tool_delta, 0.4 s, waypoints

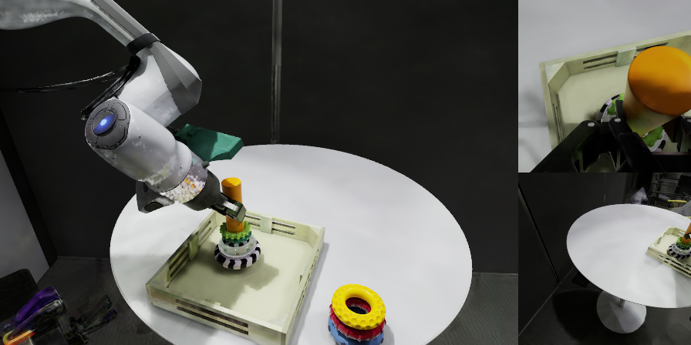R -56 417 580, 40 77 50, 79 -2 -61, 39. Camera 548, 0 48 88, 100 0 0

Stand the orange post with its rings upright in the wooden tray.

R497501502500500503462
